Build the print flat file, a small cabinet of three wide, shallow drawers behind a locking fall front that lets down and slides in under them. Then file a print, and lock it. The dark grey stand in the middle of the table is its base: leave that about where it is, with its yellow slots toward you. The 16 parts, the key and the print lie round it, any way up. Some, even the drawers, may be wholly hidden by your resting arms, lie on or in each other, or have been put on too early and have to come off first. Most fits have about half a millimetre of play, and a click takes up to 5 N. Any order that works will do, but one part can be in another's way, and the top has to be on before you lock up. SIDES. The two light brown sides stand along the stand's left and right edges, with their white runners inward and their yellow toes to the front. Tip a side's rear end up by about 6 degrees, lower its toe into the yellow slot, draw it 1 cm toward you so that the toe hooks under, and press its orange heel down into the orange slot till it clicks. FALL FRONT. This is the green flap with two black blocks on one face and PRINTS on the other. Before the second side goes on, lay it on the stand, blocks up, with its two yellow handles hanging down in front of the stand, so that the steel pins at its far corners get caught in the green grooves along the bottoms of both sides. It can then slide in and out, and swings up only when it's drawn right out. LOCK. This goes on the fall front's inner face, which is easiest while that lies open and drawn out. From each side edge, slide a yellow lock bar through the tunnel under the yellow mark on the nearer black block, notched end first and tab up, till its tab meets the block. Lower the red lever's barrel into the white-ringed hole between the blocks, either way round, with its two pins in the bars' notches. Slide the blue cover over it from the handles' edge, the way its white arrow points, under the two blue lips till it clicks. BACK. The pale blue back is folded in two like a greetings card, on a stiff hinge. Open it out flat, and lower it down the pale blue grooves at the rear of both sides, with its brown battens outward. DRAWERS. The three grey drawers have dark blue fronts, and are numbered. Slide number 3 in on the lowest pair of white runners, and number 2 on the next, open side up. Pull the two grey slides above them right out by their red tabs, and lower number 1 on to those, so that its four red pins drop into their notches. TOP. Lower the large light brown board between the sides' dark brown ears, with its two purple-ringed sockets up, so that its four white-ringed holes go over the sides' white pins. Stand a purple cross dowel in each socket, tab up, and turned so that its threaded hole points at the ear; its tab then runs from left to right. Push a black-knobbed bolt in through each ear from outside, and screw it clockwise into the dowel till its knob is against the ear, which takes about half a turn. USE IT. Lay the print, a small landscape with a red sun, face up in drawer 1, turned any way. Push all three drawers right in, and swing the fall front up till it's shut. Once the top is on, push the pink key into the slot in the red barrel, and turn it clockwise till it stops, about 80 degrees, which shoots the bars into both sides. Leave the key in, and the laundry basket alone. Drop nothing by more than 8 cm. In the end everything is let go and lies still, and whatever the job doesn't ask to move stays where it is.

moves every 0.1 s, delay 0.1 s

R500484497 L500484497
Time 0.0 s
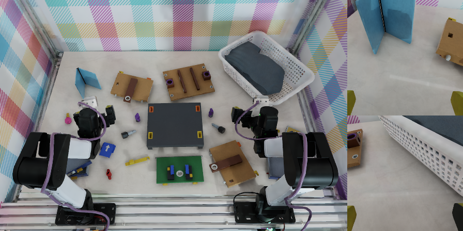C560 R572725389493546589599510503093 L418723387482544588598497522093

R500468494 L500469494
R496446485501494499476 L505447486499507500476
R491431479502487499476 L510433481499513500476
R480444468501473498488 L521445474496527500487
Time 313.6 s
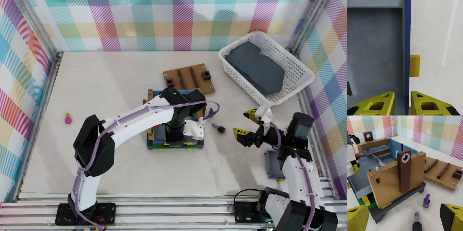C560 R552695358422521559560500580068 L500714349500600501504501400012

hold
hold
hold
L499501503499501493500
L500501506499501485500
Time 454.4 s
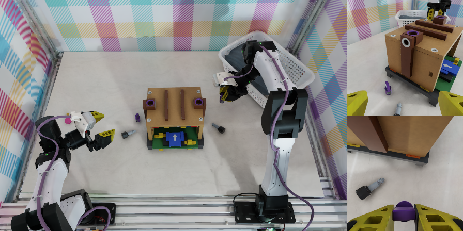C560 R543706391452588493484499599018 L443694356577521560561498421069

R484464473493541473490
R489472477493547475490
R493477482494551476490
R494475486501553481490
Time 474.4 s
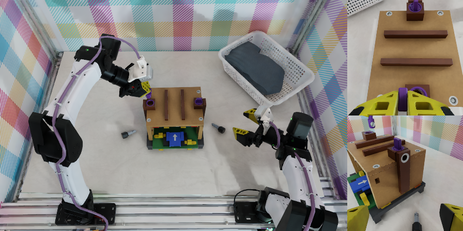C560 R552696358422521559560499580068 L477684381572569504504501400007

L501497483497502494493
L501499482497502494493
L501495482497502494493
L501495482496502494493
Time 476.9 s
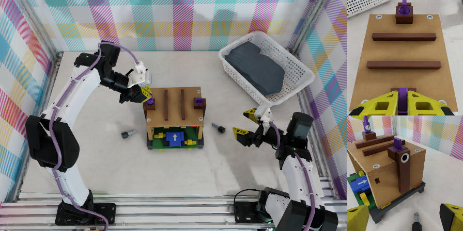C560 R552696358422521559560499580068 L478684377576565501503499400007

L499508501
L499511501500500499493
L499512502
L499512504
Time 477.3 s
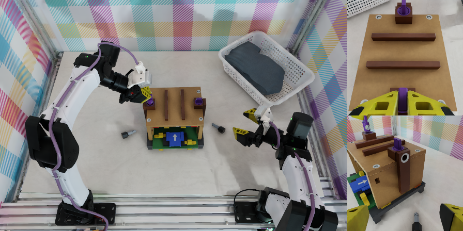C560 R552696358422521559560499580068 L478684376576565500503498400007

L498510504
L497510501
L499511501
L502510502
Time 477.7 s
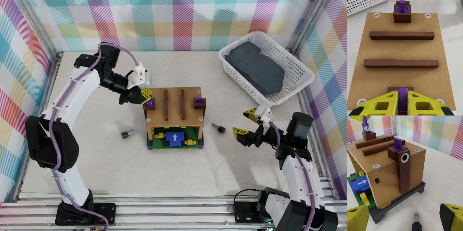C560 R552696358422521559560499580068 L478685375576565500502497400007

L503510504
L502512504
L501515504
L500517504
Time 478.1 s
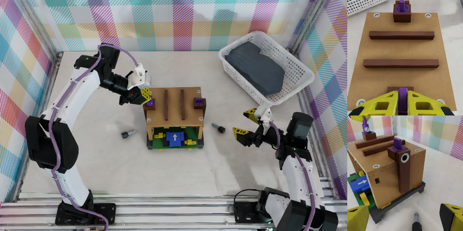C560 R552696358422521559560499580068 L478685376577564501502498400007

L499519504
L499521504
L499521503
L498521503
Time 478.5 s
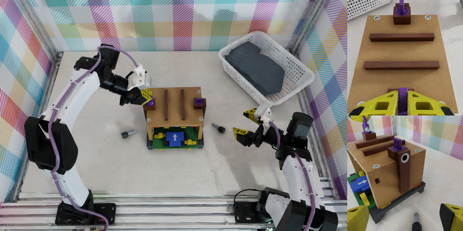C560 R552696358422521559560499580068 L479685376578562501502500400007

L498521503498499503493
L498521503498499503493
L498521503498499503493
L497521503498499503493
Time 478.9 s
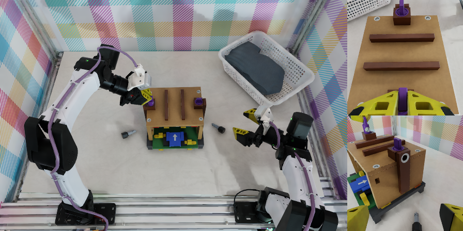C560 R552696358422521559560499580068 L479685375579562502502501400007

L497521503497499504493
L497520503497499504493
L497520504497499505493
L497520504497499505493
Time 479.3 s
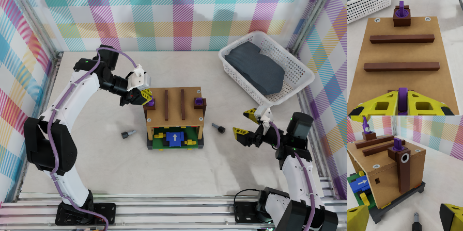C560 R552696358422521559560499580068 L479685376580560502501501400007

L497520504497499505493
L496520504497499505493
L496520504497499505493
L500500500500500500493
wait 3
L498509503499499502493
L498516504498499504493
L498517504498499504493
L498515504498499504493
L497513504499499503493
L497511504499499503493
L498509503499499503493
L498507502
L499505502
L498503502499499502493
L498501502
L498499501500499501493
L499498500
L499497502
L498497503499499502493
L497497504498499503493
L497497505498499504493
L498497505499499504493
L498497503499499503493
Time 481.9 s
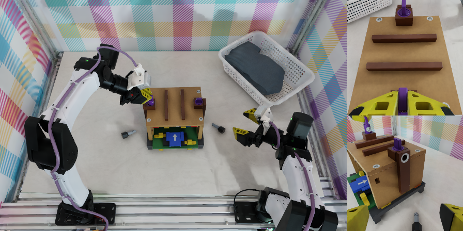C560 R552696358422521559560499580068 L478686377578562502502501400007

L499495501
L500493502
L500493502
L500493502
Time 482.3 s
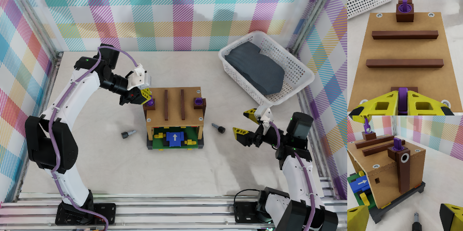C560 R552696358422521559560499580068 L478686377577563502503500400007

L501493501
L501495501
L501496500
L501498499
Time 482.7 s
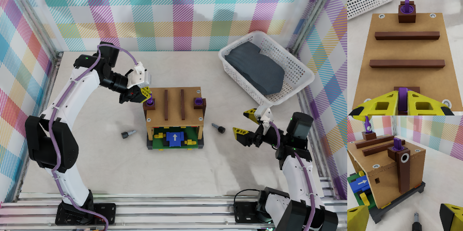C560 R552696358422521559560499580068 L478685378577564503503501400007

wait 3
L501499499
L501499498
L502499497
L502499497
L502499497
L501499497
L501499497
L501499497
L501499497
L501499497
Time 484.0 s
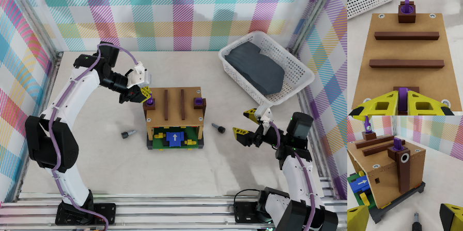C560 R552696358422521559560499580068 L478685377577564503503500400007

L500499497
L501499497
L501497498
L501497498
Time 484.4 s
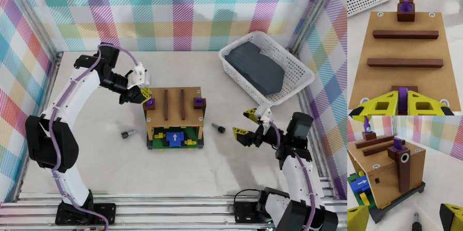C560 R552696358422521559560499580068 L478686377577564502504498400007

L500496499
L500496499
L500496499
L500496499
L500498500
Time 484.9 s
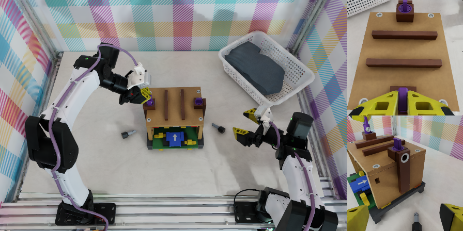C560 R552696358422521559560499580068 L478685376577564502504499400007

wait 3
L502501501
L502502501
L502503501
L502503502
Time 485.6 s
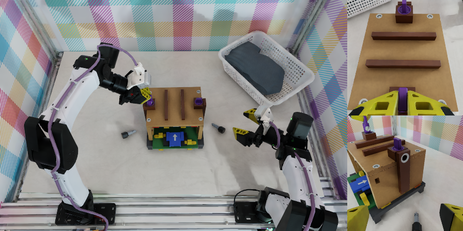C560 R552696358422521559560499580068 L478685376577564502503499400007

L501503503
L501504503
L501504503
L501506503
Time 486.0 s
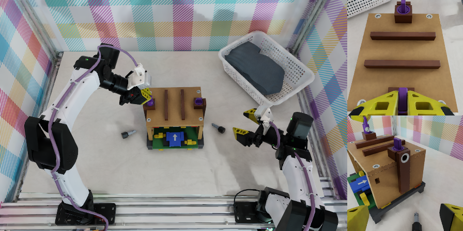C560 R552696358422521559560499580068 L478685376577563502503499400007

L501507503
L500508503
L501508503
L500508503
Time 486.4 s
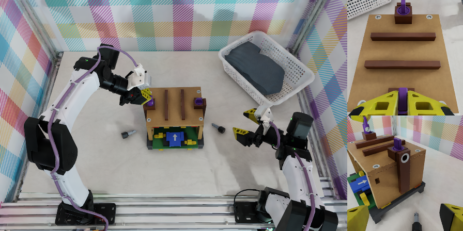C560 R552696358422521559560499580068 L478685376578563502503500400007

L500508503
L500508503
L500508503
L500507503
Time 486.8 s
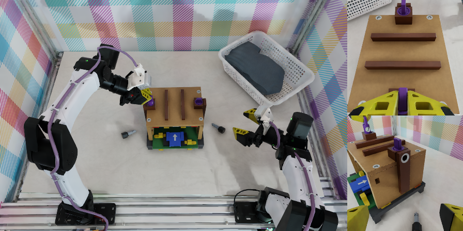C560 R552696358422521559560499580068 L479685376578562502503500400008

L500507502
L499507502
L499507501
L499506501
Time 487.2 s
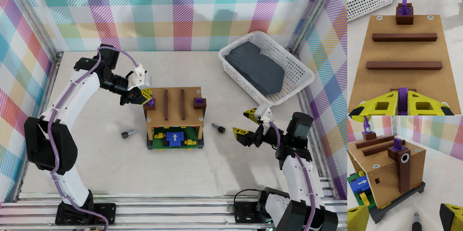C560 R552696358422521559560499580068 L479685376578562503503501400008

L499506501
L499506501
L500505500
L501502500
hold
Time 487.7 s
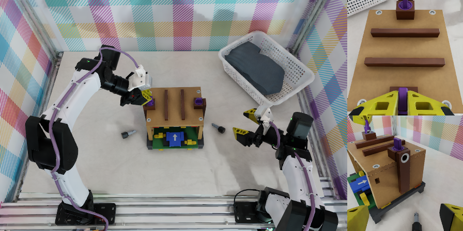C560 R552696358422521559560499580068 L478688377576564502503500400008

L501497500
L501496500
L501497500
L501496500
L500497500
L501497500
L501497500
L501497500
L500499500
L501503500
L501503500
L501506500
L501509500
L501509500
L501507500
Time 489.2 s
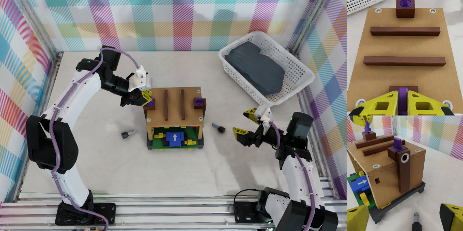C560 R552696358422521559560499580068 L478689377576564502504499400008

L501504500
L500504500
L500504500
L501504500
L501503500
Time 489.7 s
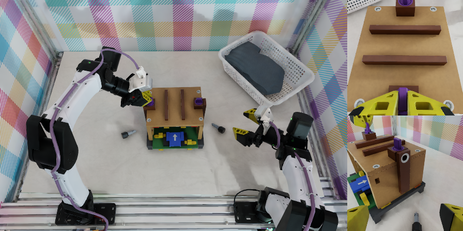C560 R552696358422521559560499580068 L478690377576564502504499400008

hold
hold
hold
hold
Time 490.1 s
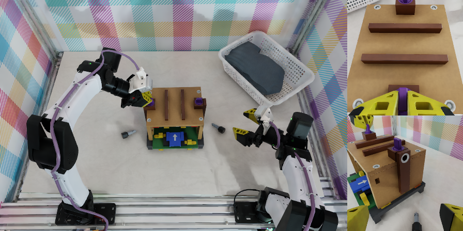C560 R552696358422521559560499580068 L478690377577564502504499400008

hold
L500499500500501499524
L500499500500501499524
L500499500500500499518
hold
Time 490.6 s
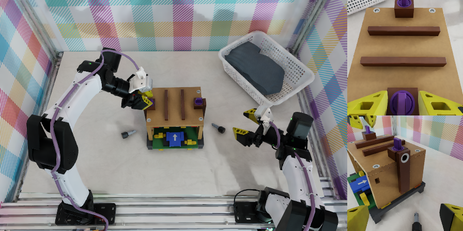C560 R552696358422521559560499580068 L479690376578563501503499400030

L498501501
L498501502
L491496501
L484490500
L482487499
L480483498499500501500
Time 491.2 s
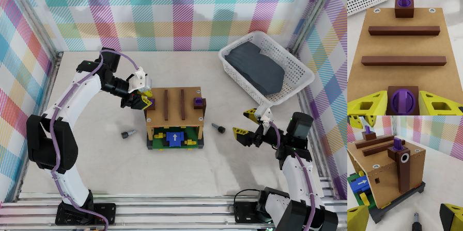C560 R552696358422521559560499580068 L477689377578563503503500400030

L487485496
L493489494
L497495494497502501500
L497496495
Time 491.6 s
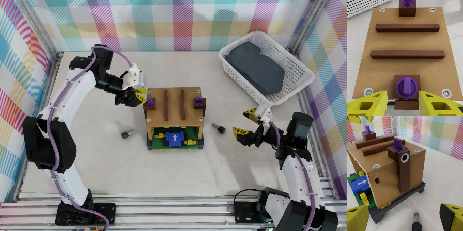C560 R552696358422521559560499580068 L474686377578563503503500400030

L498495497
L498495496
L498496498
L498498498
